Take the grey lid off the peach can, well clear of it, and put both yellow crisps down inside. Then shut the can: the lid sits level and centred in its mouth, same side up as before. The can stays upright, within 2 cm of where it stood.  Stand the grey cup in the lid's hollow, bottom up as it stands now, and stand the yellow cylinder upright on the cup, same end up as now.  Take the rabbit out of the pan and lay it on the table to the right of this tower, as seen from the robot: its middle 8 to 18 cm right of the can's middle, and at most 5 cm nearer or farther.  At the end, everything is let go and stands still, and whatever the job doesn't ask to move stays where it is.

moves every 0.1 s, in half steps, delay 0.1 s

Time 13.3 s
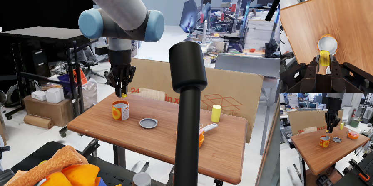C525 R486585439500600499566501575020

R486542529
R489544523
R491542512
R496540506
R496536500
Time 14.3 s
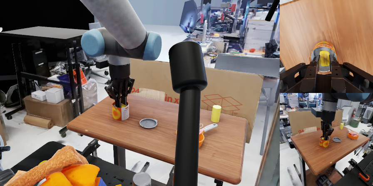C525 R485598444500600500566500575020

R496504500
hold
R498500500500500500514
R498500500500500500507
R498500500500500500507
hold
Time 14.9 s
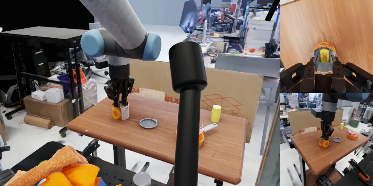C525 R485598444500600499566501575028

hold
hold
hold
R500476500
R500452500
R478436471502496500500
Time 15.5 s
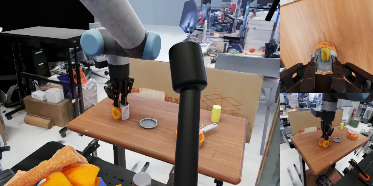C525 R484595443500600499566501575027

R455438444502492500500
R429468410502486500521
R419496400500484500521
R410516389500482500520
R412516391502484498507
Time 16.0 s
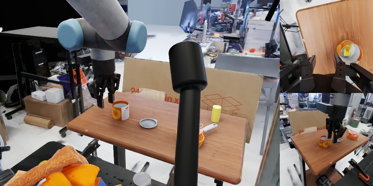C525 R471590427500600499560501580044

R410518389502484498500
R412518389502484500500
R412518389500482500500
R412520387500482500500
R414518393500484500500
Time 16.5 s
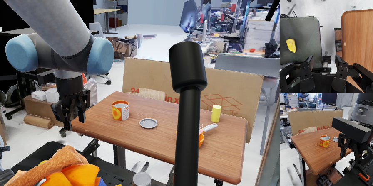C525 R449596398500600499548501588048

R417518395502484500500
R434514420502488500500
R449510439502490500500
R475504473
R489500487
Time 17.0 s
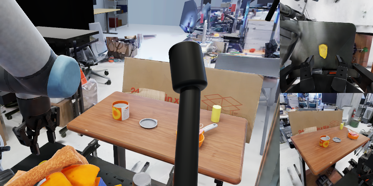C525 R435599381500600499540500592048

R500498502
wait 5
R504520502500500500494
R506542502500498500494
R506566500500498500494
R506570498
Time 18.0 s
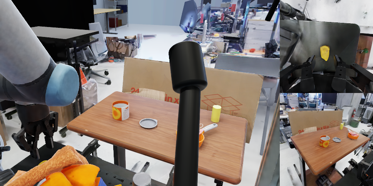C525 R435605381500600500539500592042

R502558498
R502540498
R500520496
R500510496
R498504496
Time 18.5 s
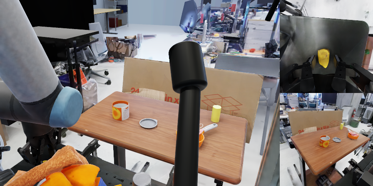C525 R436613381500600500539500592042

hold
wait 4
R500500498500500500484
R500500500500500500484
R500496500500500500485
R500494502
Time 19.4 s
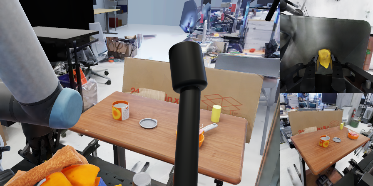C525 R436614380500600500539500592025

R500468502500500500483
R502446502500500500483
R513404517500500500484
R526382531502500500485
R555384565502500500485
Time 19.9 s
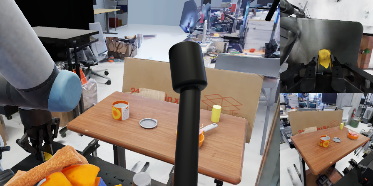C525 R437599382500600499539501592023

R575408586
R596446609
R602470614
R604488616
R604490616
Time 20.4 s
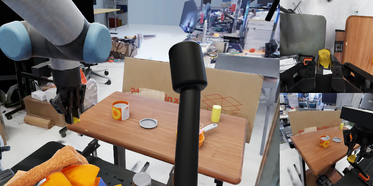C525 R455587402500600500539500592023

R604490616
R606490616
R602492610
R600492608
R579494586
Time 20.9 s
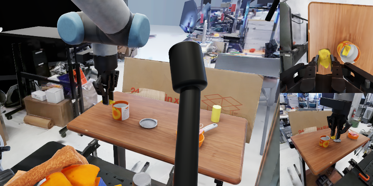C525 R478585429500600500539500592023

R561494565
R530496532
R515498513
hold
hold
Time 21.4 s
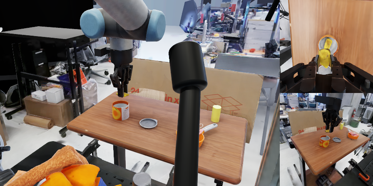C525 R488584439500600500539500592023

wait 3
R493512510
R485526519
R483538525
R483542521
R489540513
R492536506
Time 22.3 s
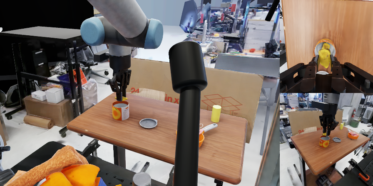C525 R485591443500600500539501592023

R496532502
R496534500
R496522500
R496512500
R496502500
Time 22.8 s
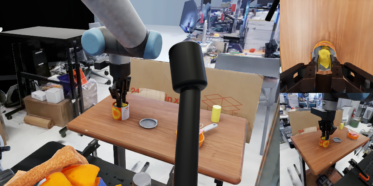C525 R485597444500600500539500592023

R496502500
R496500500
R496500500
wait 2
R498500500500500500514
R498500500500500500507
R500498500500500500507
hold
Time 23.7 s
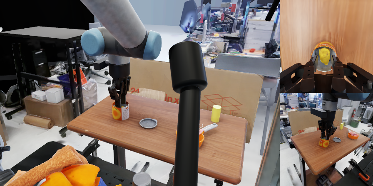C525 R485597443500600500539501592031

hold
hold
hold
R500474500
R500450500
R539438480500494498500
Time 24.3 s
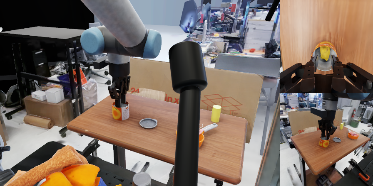C525 R485594443499600499539501592030

R578446460500488498500
R613472440500482500540
R620496434500480500540
R601510443500484500540
R578508456500488500540
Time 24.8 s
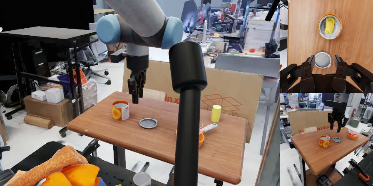C525 R506588432500600500527500596057

R539504478500494500528
R519502489500496500515
hold
hold
hold
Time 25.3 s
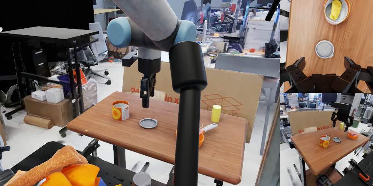C525 R511589429500600499524500597085

hold
R500518500500500500493
R500538500500500500493
R500570500500500500494
R500590498
R498588498
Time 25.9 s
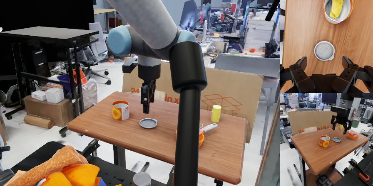C525 R511596429500600500524500597078

R498574498
R498552498
R498540498
R498522498
R500512498
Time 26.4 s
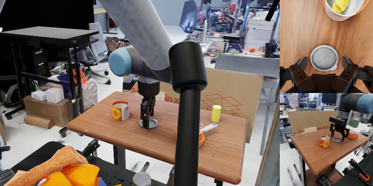C525 R511609429500600500524500597078

R498506498
R498506498
R498506500
R500506500
R500504500
hold
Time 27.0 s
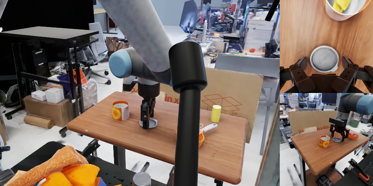C525 R511610429500600500524500597078

hold
hold
R500500500500500500485
R500500500500500500485
R500498500500500500486
R500494500
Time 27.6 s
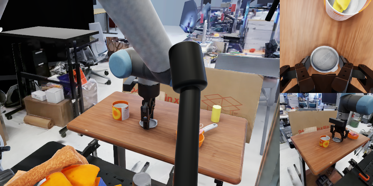C525 R511610429500600500524500597063

R500474500500500500487
R500452500500500500487
R494416506502500500488
R489394511
R456410534
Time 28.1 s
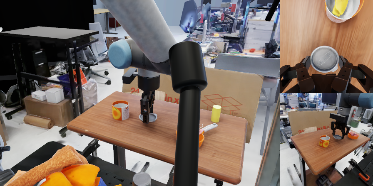C525 R510598429499600500524501597062

R427444554
R421478556
R440490543
R469498522
R485498509
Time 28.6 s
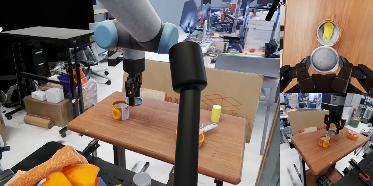C525 R497591438500600500524500597062

R498498502
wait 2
R475500511
R453504520
R435512525
R435516525
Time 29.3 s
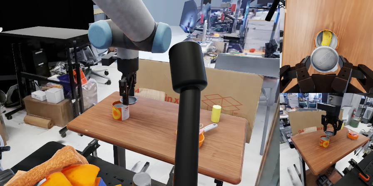C525 R490592441500600500524500597062

R457518518
R481518509
R500516502
R500514500
R500510500
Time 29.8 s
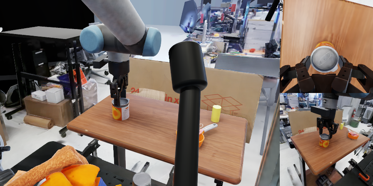C525 R485595444500600500524500597062

R500506500
hold
hold
R500502500500500500516
R500502498500500500516
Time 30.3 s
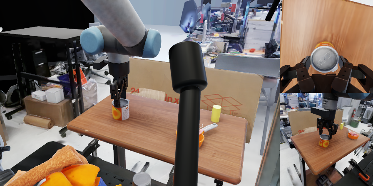C525 R485596444500600500524500597062

R500500498500500500516
R500500500500500500507
hold
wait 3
R500476500
R500452500
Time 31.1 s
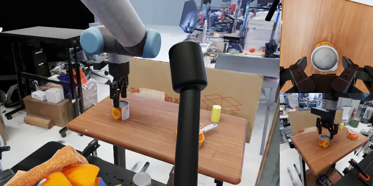C525 R484596443500600500524500597078

R506428468500504498500
R513420437498506496500
R524442393498508494490
R529470371498508494490
R532494355500510494491
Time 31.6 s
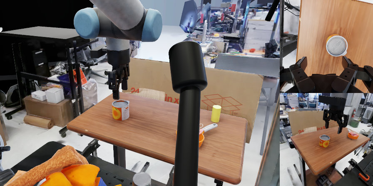C525 R487583430502600499527501596073

R534496358498510494500
R534498358498512494500
R534498358498510494500
R532496357498510494500
R532498357498510492500
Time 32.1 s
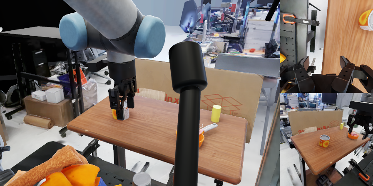C525 R494583397506600497535501594068

R532498357498512492500
R534498356498510494500
R531498361498510494500
R531498367498510494500
R524500395498508494500
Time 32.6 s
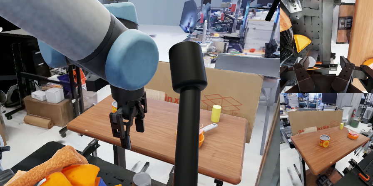C525 R500583365510599495542500591068

R518498419498506496500
R508500458
R505500482
hold
hold
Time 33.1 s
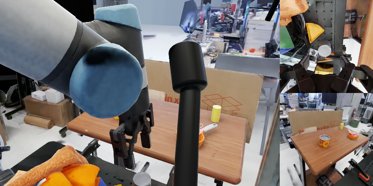C525 R503583352512599494546500589068

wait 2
R504522496500500500492
R508546494500500500492
R510578493500500500493
R508590496
R502576496
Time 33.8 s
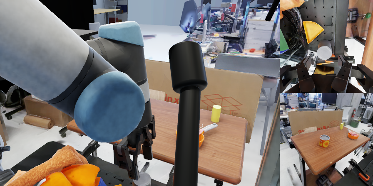C525 R505594352513599494546500589060

R500552498
R500524498
R500512500
R498502498
hold
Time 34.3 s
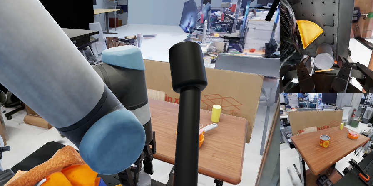C525 R505601351513599494546500589060

R498500500500500502480
R500500500500500502480
R500496500500500500482
R500494500
R500472500500500500488
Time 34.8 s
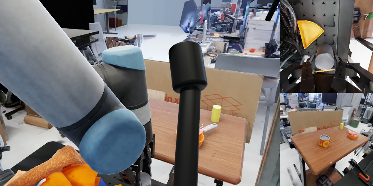C525 R505601351512599494546500589041

R500454500500500500487
R497418520500500500488
R492400540
R484408583
R476434611
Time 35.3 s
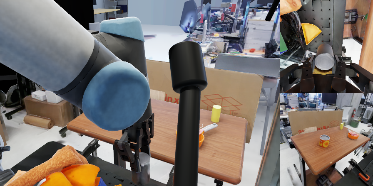C525 R504584358512599494546500589040

R469470637
R469486639
R468498641
R469496639
R467498638
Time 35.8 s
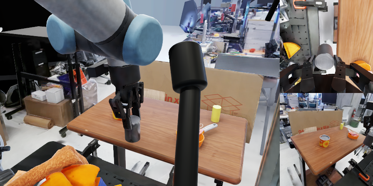C525 R498580386512599494546500589040

R467498638
R466500640
R467500638
R469500635
R469498627
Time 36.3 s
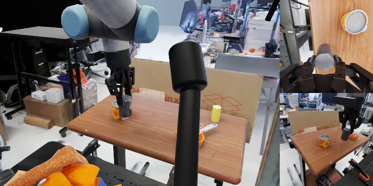C525 R490580421512599494546500589040

R475500601
R480500577
R488502537
R493500516
hold
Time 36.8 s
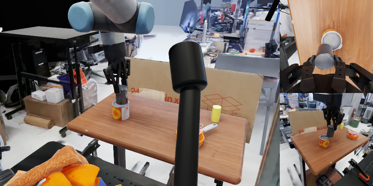C525 R487580436512599494546500589040

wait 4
R495502526
R489506548
R489518548
R493528528
R497532510
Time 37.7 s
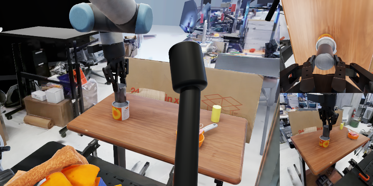C525 R485582443512599493546500589040

R500528504
R500516500
R500508500
hold
hold
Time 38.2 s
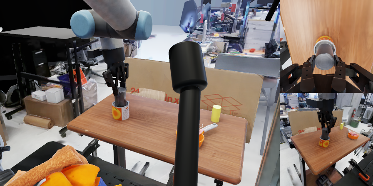C525 R485585444512599494546500589040

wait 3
R500502500500500500522
R500502500500500500522
R500500500500500500522
R500500498500500500512
hold
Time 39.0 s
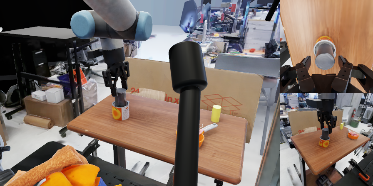C525 R485585444512599493546500589062

hold
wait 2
R500476500
R500452500
R526428499
R552418497502500502500
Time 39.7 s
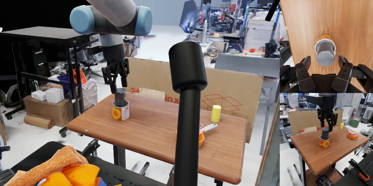C525 R485581443512599493546500589062

R599448491502498504492
R625482487504498506492
R643510486504500506493
R643512486504500506500
R643514488504500506500
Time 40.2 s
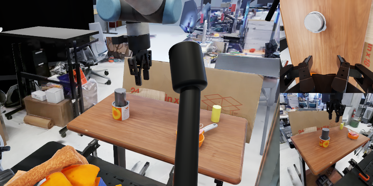C525 R512574441508600495545500589054

R645516486504498506500
R643518486504500506500
R643518486
R643518486502500506500
R643518486502498506500
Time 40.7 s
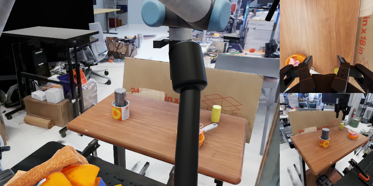C525 R541577438505600498545500590054

R637518485504498508500
R631518487504500506500
R603516487
R581514490
R538508494
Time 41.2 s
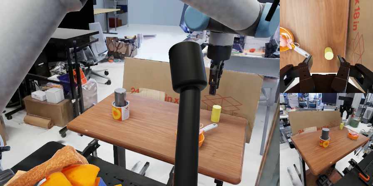C525 R570580435501600500544500590054

R518506497
hold
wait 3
R502526504500500502492
R503550510500498502492
R505580512500498502492
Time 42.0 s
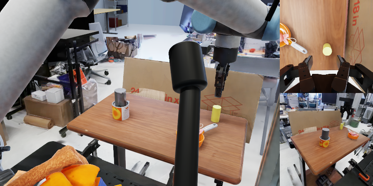C525 R573583435500600500544500590050

R503590510
R500576506
R498556504
R498526502
R496514502
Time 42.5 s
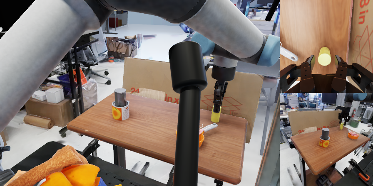C525 R575598436500600500543500590046

R496502502
R496502502
R496502502
R496502502
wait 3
R498500500500500500482
R500500500500500500482
R500496500500502500483
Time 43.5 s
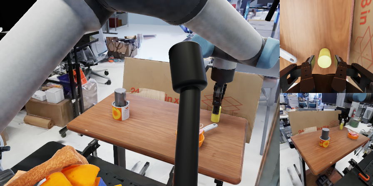C525 R574599436500600500543501590037

R500492500
R500470500500500500486
R502448500500500498486
R494406502500500498487
R488380501
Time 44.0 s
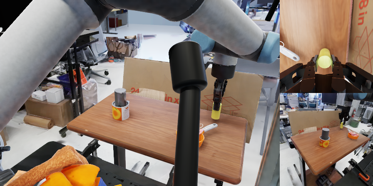C525 R574593436499600499544501590027

R452372505
R421384508
R383422512
R369450511
R357474510
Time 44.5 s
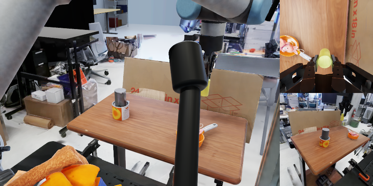C525 R558573438500600499544501590027

R357476510
R357478512
R359480512
R357480512
R357480510
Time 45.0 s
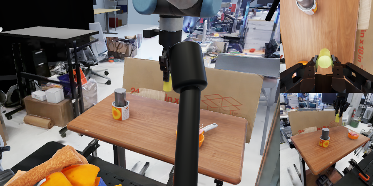C525 R521569441500600499544501590027

R363480511
R369482509
R397484509
R420486506
R462490504
